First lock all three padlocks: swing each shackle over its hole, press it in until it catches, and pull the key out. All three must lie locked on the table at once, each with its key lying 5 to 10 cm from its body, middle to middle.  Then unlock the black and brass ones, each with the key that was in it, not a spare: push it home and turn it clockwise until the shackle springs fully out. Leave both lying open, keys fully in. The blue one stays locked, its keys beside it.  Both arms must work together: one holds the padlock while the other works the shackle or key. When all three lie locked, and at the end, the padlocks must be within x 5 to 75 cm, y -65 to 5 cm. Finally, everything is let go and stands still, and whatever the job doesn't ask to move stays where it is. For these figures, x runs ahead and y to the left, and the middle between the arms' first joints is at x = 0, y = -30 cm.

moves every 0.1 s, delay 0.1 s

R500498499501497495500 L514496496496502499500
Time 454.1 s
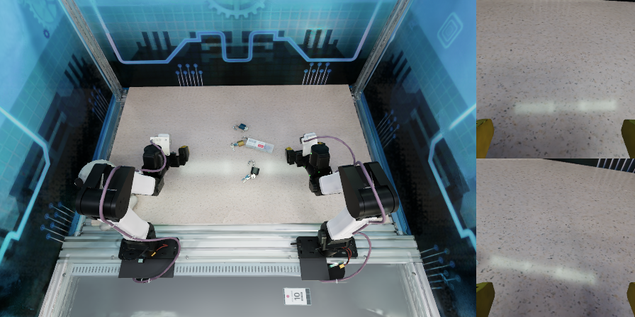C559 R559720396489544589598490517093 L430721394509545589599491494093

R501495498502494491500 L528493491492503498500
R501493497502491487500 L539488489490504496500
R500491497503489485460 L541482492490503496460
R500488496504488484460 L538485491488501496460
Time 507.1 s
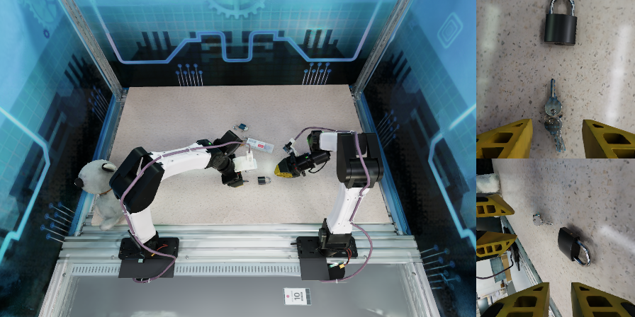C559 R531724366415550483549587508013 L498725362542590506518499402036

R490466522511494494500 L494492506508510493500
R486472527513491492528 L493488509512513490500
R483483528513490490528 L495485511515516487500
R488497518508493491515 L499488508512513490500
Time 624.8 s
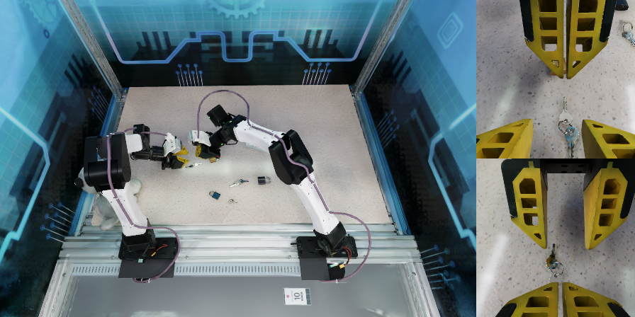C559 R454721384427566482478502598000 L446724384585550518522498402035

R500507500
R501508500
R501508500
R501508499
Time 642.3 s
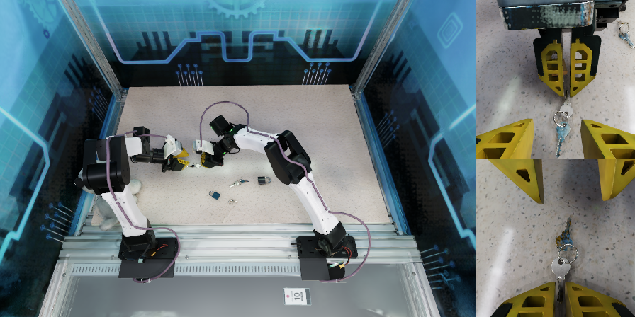C559 R457731382430569481481508598004 L446724382585550519523498403034

R495468505505500505496
R498486501502500502496
hold
R501508499
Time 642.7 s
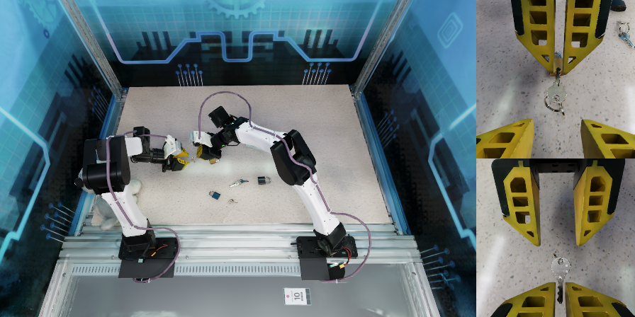C559 R455721384427566485481502598004 L446724382585550519523498403034

R500508499
R500508499
R500507500
R500507500
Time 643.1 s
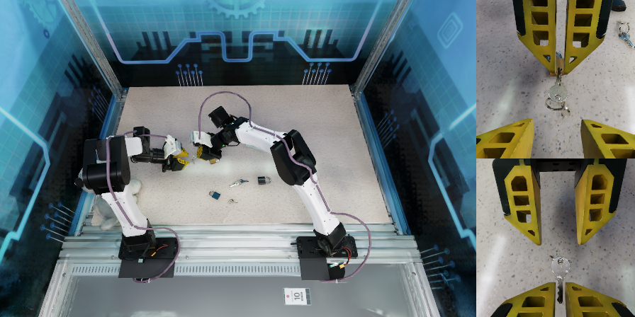C559 R455721383427566485481502598004 L446724382585550519523498403034

R500507500
R500507500
R500507500
R500507500
R500506500
R500505500
R499502500
hold
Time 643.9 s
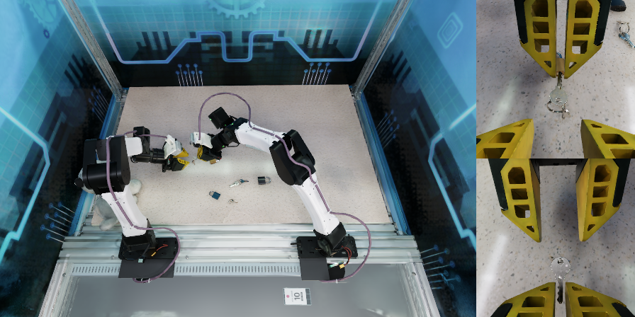C559 R455723383427567484481503598004 L446724382585550519523498403034

hold
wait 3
L505498501500502500500
L509498502500504500500
L511497503500504500500
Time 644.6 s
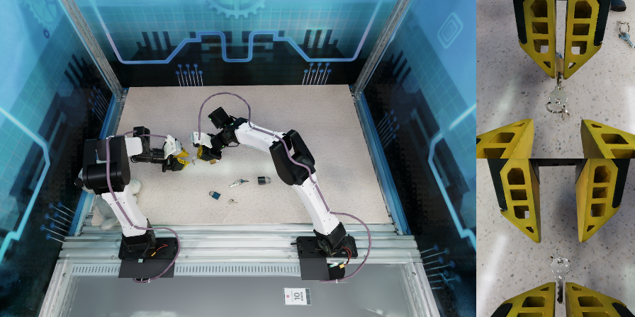C559 R455723383427567484481503598004 L446724382585550519523499403034

L510498501499504500500
L510502498497503500500
L510503498497501500500
L511504498497501500500
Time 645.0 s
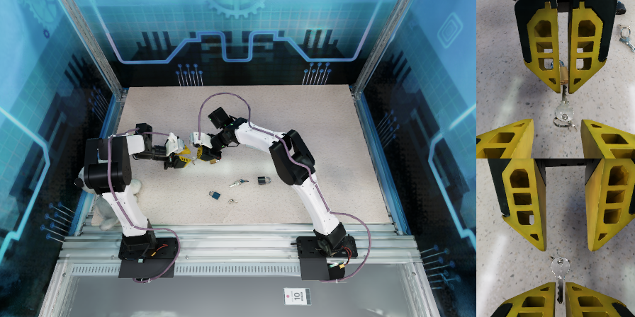C559 R455723383427567484481503598004 L449723383585550518520501402034

L512504500
L510504501
L507504501
L504504500
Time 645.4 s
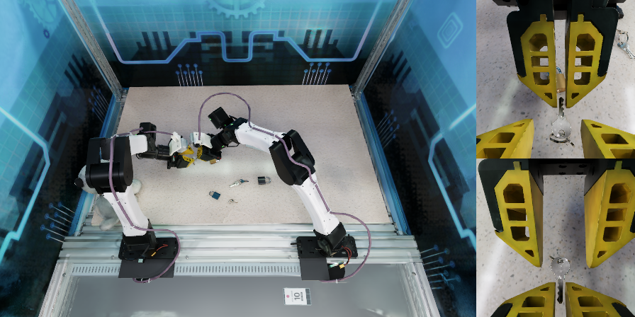C559 R455723383427567484481503598004 L452722383585550516519499402034

L502505499
L502505498
L502505498
L502505498
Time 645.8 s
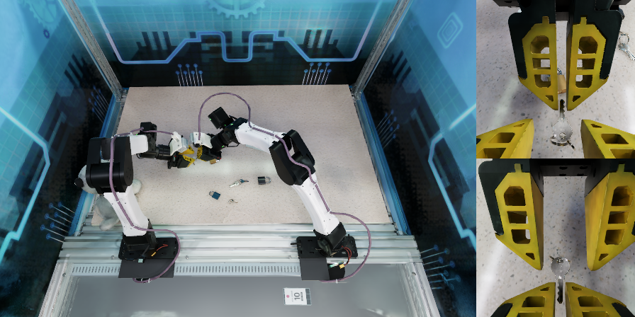C559 R455723383427567484481503598004 L452722384585550517520499402034

L502505497
L501504497
L501503498
L500502499
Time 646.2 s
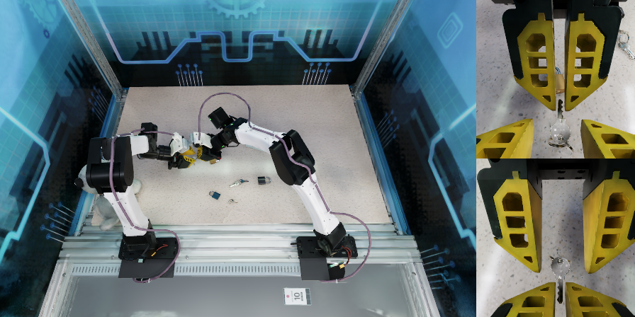C559 R455723383427567484481503598004 L452723383585550516520498402034

hold
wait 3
L500501500499500500467
L500501500499500500467
L500501500500500500486
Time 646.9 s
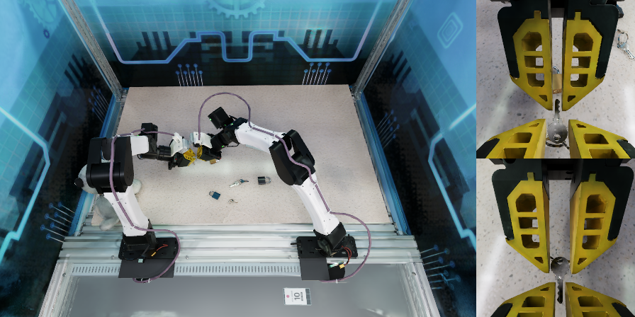C559 R455723384427567484481503598004 L453723383585550516519498402015

L500501501500500500486
L500501500500500500486
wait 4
R501500499500500501514
R500500499500500501512
R501500499500500501508
hold
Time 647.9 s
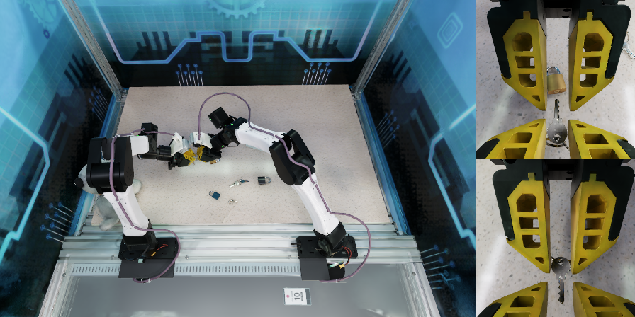C559 R455723384427567485481502598015 L453723383585550516519499402015

hold
R501501499
R516502502499498501527 L498501499499500502490
R528501506498496502527 L496501499498500504490
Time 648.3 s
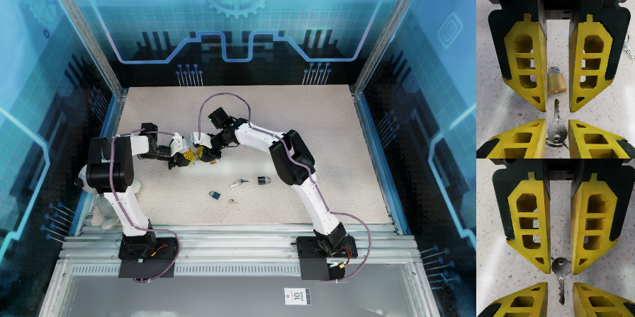C559 R455724383427566484481503598027 L452723383585550516520499402015

R531500507499495502514 L495500499499500505490
R533496513500493505500 L494499499499500505490
R530496511499490506500 L493497499499501505490
R525498505498488506500 L493496499499501505490
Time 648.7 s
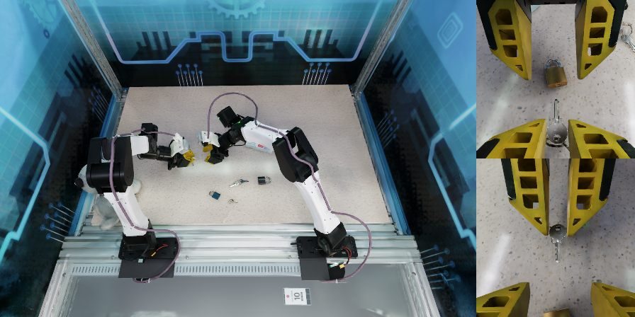C559 R463725387425563480477504597041 L451725383582554516520497402015

R517500501498490505500 L494494501500501504490
R514503500498492505500 L496493502501501503490
R513504500498493505500 L497492502
R513504502498494504500 L497491503
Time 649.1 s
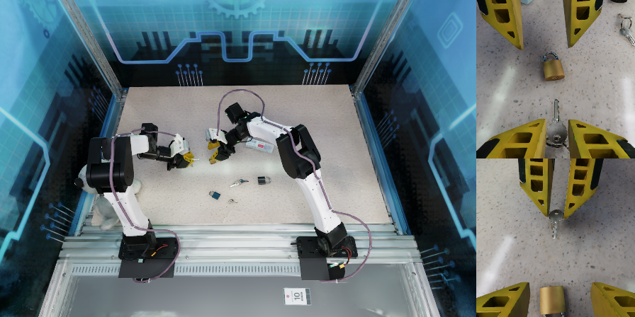C559 R467724388423558474469502595041 L451726382581557515520496402015

R514505504497495504500 L497491503
R513504505497495504500 L498492502
R513502505498495504500 L499494500
R513502504498495504500 L499495500
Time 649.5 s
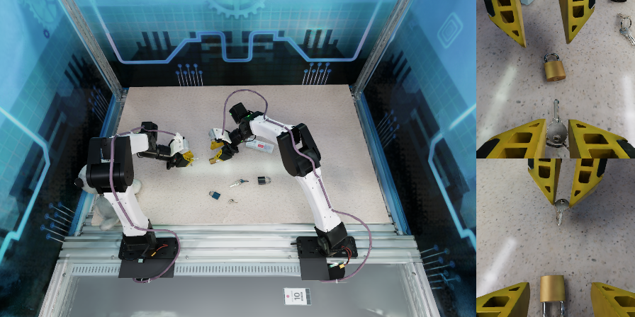C559 R470725389421554470465501594041 L451725382581557514519497402015

R510501502498496503500 L499495501
R507501500497497501500 L500495502
R506501499497498500500 L500496502
R505501500 L500497502
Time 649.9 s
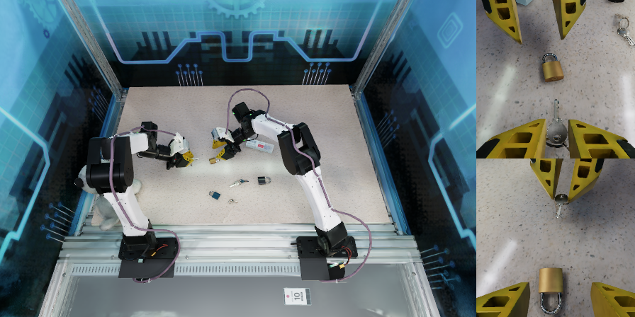C559 R471725390421552468463501593041 L451724382581558514518498402015

R505502500 L499498502
R505502500
R505502500
R504501500
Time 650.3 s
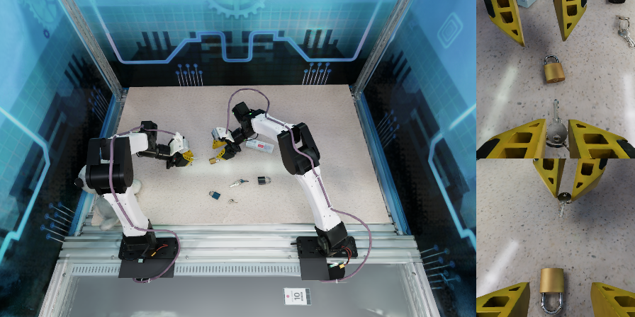C559 R472725390421552467462502592041 L451724383581557514518498402015

R502500500
hold
hold
hold
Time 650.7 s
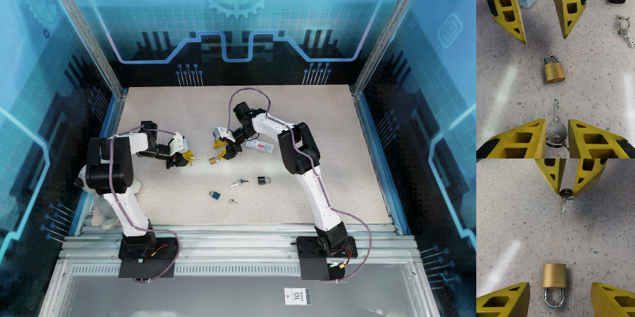C559 R472726390422552466462503592041 L450724383581557514519498402015

hold
R496505498
R493510494
R491514492
R491518491
R491518489
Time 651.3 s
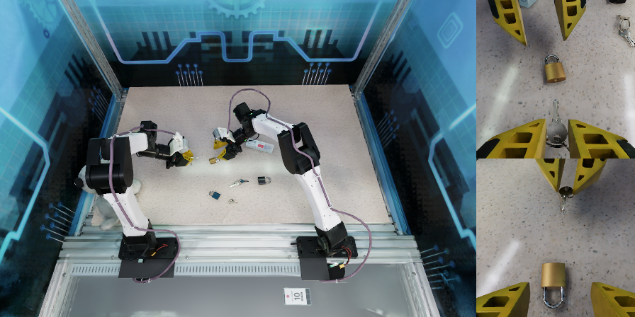C559 R472727390421552467463503593041 L450724383581557514519498402015

R491514490
R493514492
R495515495
R497517495
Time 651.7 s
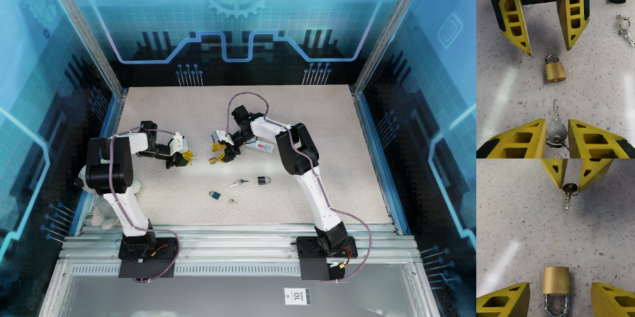C559 R470729389421551467462502593041 L450724383581557514519498402015

R497520494
R498519493
R498515493
R498512494
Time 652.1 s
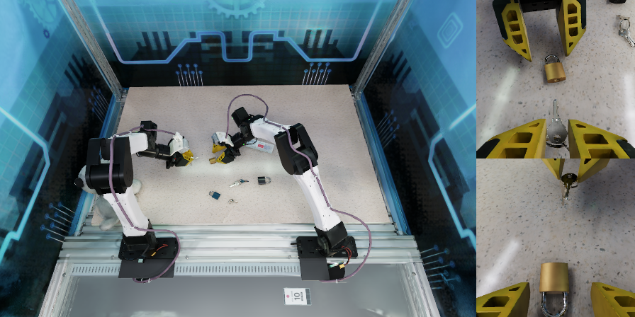C559 R470732389421551467462502593041 L450724383581557514519498402015

R497510494
R497510494
R498509494
R498509494
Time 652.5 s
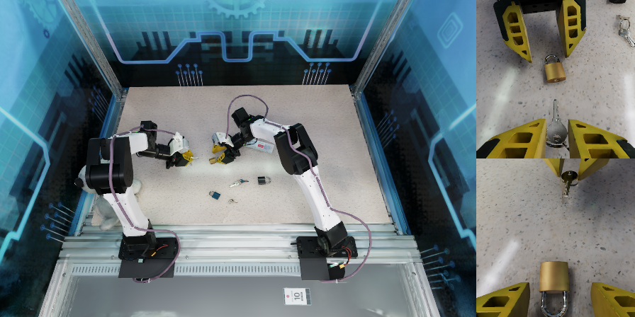C559 R470732389421551467462502593041 L450724383581557514519498402015

R498508494
R498506496
R499503499
hold
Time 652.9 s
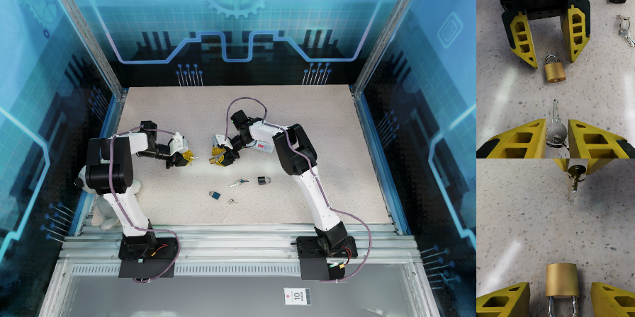C559 R470734387421551466462504592041 L450724383581557514519498402015

R501501501
R501502501
R502502501
hold
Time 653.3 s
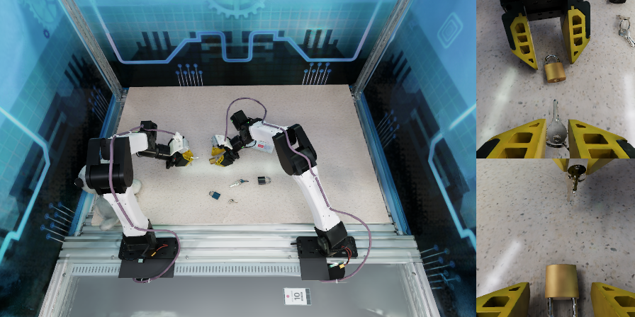C559 R470734387421551466462504593041 L450724383581557514519498402015

hold
hold
hold
hold
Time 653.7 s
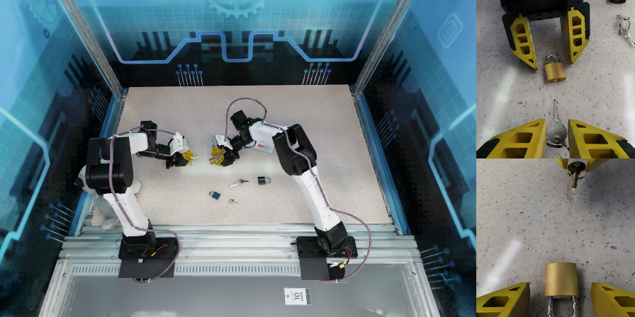C559 R470734387421552466463504593041 L450724383581557514519498402015

R500499500501500500460
R500499501501500500460
R500499500500500501478
R500499500500500501477
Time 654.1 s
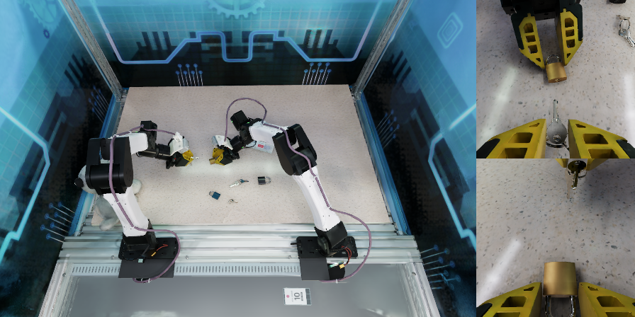C559 R470735387421552466463504593023 L450724383581557514519498402015

R500499500500500500477
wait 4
R501487500 L502501498500498499490
R500478501 L503501497501496497490
R500471501 L503501496501495497490
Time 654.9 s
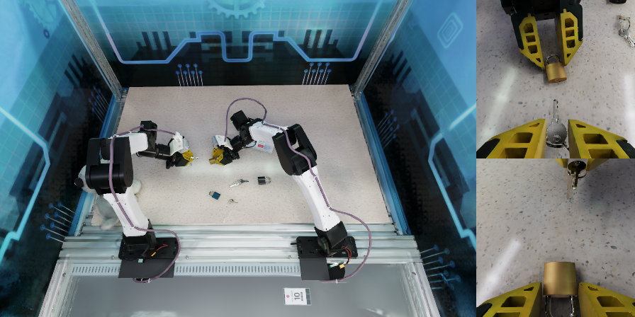C559 R470735387421552466463503593023 L450724383580557516520499402015

R494469499 L504502495501494495490
R490467499 L505501496502494495490
R486466499503500502490 L505500497502494494490
R486466500504500503490 L505498499502496495490
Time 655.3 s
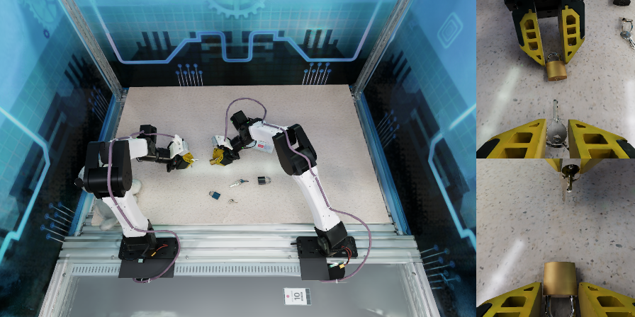C559 R470734386422552465463507593023 L451725380581556520526497403015

R485465500505500503490 L505497500502497495490
R484464502505500504490 L505498499502497495490
R484463503506500504490 L505499496501497495490
R483462503506500505490 L505499495502497495490
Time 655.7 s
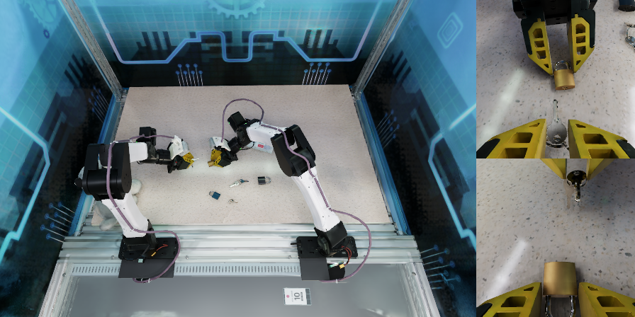C559 R468734384423553464463510592023 L451725381581554523529498404015

R482461503507500505490 L505498496502497496490
R484461505507500505490 L505498497502498496490
R486461506507500506490 L505498498502499497490
R488461508508500506490 L505499498502500497490
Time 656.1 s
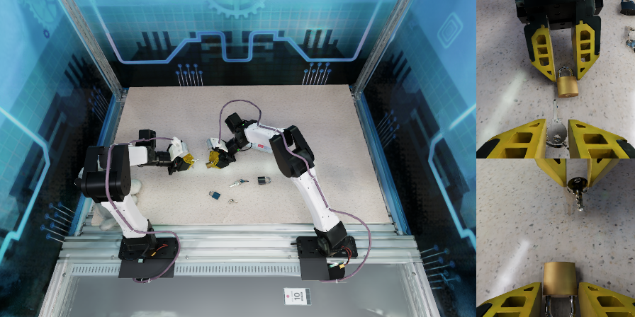C559 R466734382424554463463512592023 L451725381581552526532498405015

R489461509508500506490 L505499497
R489461509508500507490 L505499496
R489461509508500507490 L504499497
R489464508507499507490 L502499499
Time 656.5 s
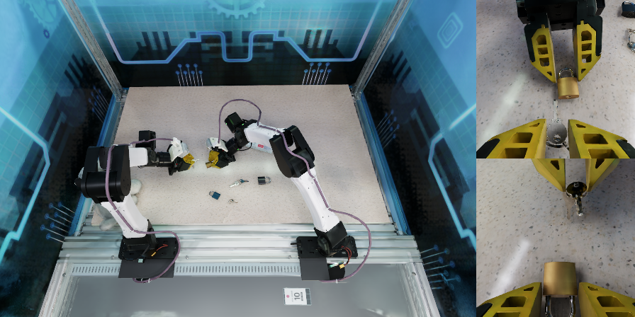C559 R466731383423554465464510593023 L452725380582550527533498405015

R491474506506499505490
R495489502502499503490
R500503498 L501501498
R501507497
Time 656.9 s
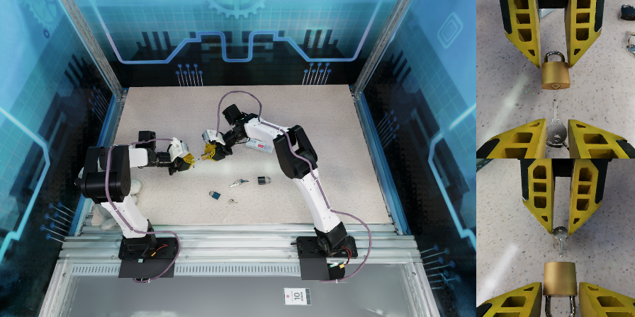C559 R463723385421552468463501593023 L452724380582549528532499405015

R501507498
R501507497
R501507498
R501507498
R501507498
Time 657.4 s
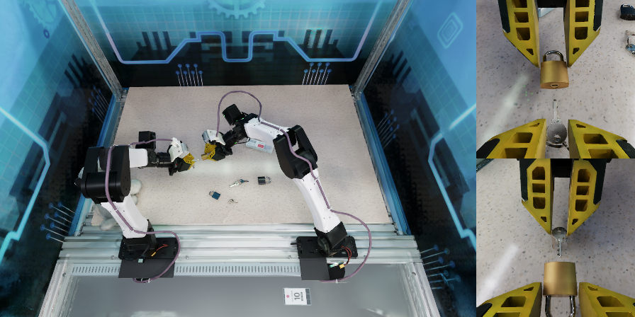C559 R463723385421552468463501593024 L452725380582549528532499405015

R502507498
R502507498
R502508499
R502508499
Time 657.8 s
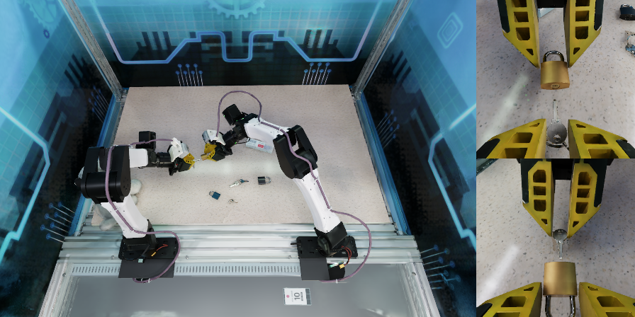C559 R463722385421551467463502593024 L452725380582549527532499405015

R502508499
R502507499
R502504499
R501502500
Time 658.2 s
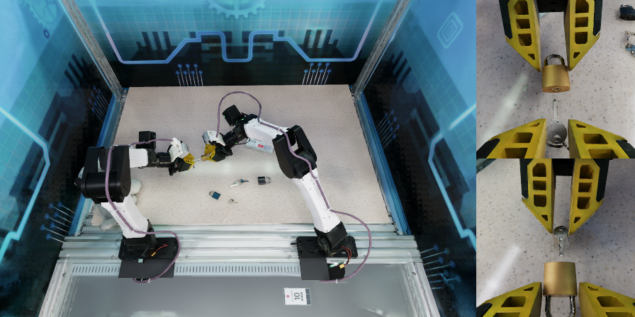C559 R463724384421551467463503593023 L452725380582549527532499405015

R501502500
R501502500
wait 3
R500501499 L501499500
R500500498 L503498499
R499500497 L504499499500501500490
R498500496 L504500498
R497500495500499499490 L503501499
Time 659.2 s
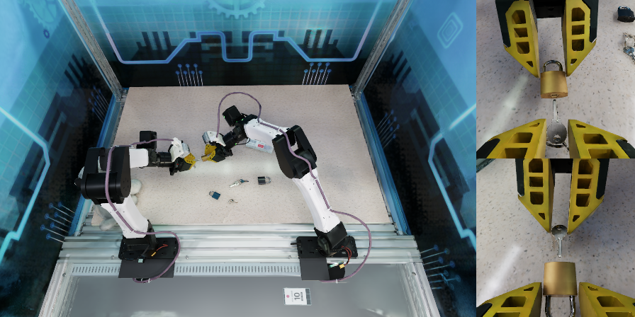C559 R463725384421551466463504593023 L453724380583549527531499405015

R495499494 L503501499499501500490
R495498495
R495498496
R496498497
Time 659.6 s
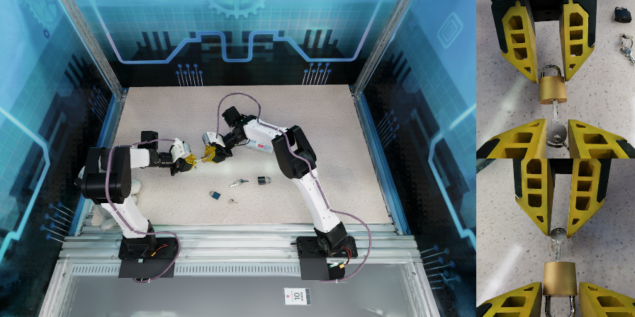C559 R463725383421552466462504592023 L454724379583549526530499405015

R496498497
R496498497
R496498497
R497498497
R497498497
R497498497
R497498498
R497497498
R498497498
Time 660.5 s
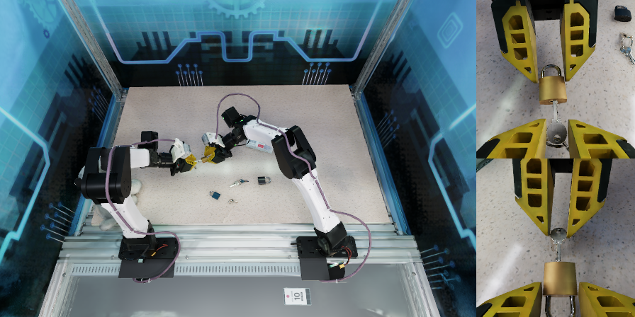C559 R463725383422552466462504593023 L454724379583550525530498405015

R498496499 L500499502
R498496499 L500499502
R498496499 L500499502
R498496499 L500499502
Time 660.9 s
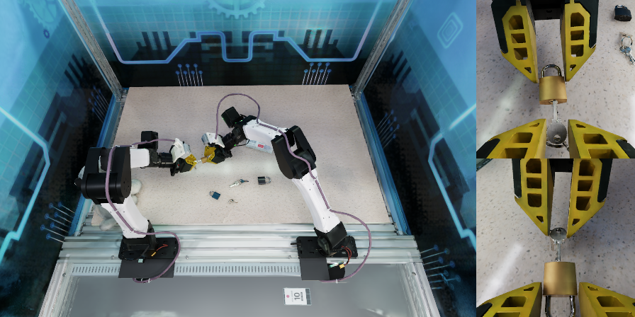C559 R463725383422552466462504593023 L454724379583550525531498405014

R498497499 L500499502
R498497499
R498496499
R498496499
R498496499
R498496499
R498496499
R498496499
R498496499
R499496499 L500501501
R499496500 L499502501500500500490
R498496499 L499505500499499500490
R498497498 L498507500
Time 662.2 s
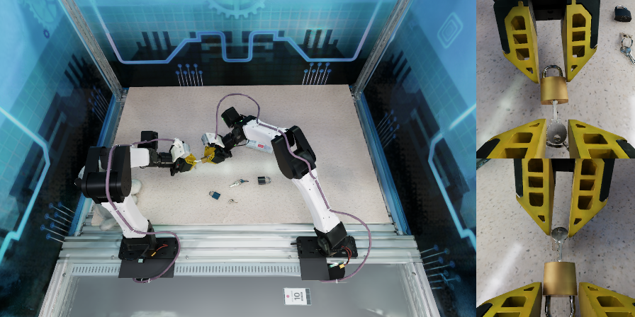C559 R463726383422553466462504593023 L454725379583550525530497405014

R498497499 L498507499
R498496499 L499506499
R499496500 L500505499
R499496500 L500504499
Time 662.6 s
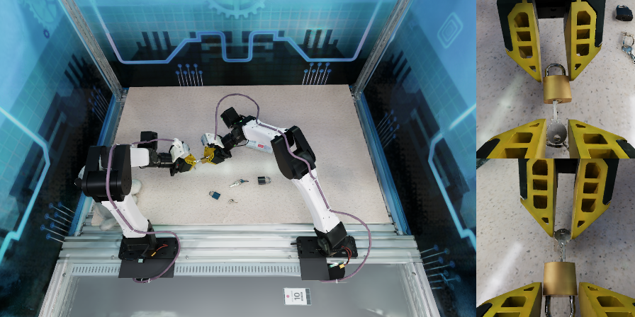C559 R462726383423553466462504593023 L453725379583549525531496405014

R500496500 L500504499
R500496500 L500504499
R499496500 L500504499
R500496500 L500504499
R501496501 L501505498499500501490
R501496502 L501505498
R502496504 L503506497498501501490
R503496505 L504507496
R503496505 L504506496
R503497505 L503505497
R506498509 L499506498498499503490
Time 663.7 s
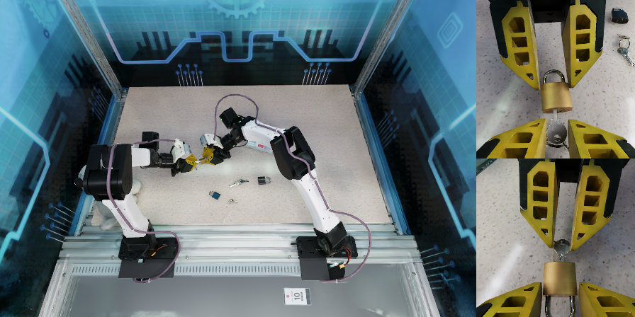C559 R461725381422552465461504592023 L455725379585548523529496404014

R507498509 L499507498498499503490
R507498509 L499507498498499503490
R506499509 L498507498498499503490
R505500508 L498508498497499504490
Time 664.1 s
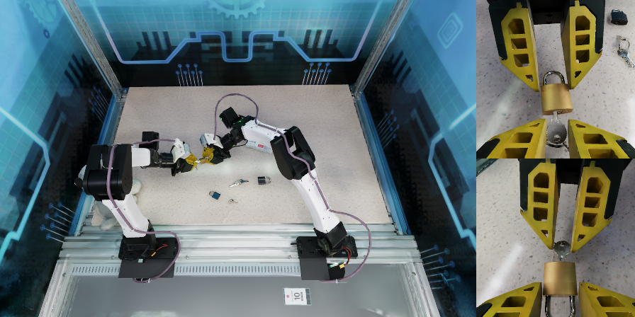C559 R461725382423552465461504592023 L455725379585547523528496404014

R504500505 L497508498497498504490
R503501504 L497509497497498504490
R502502503 L497509496497498504490
R501502503 L497509496497498503490
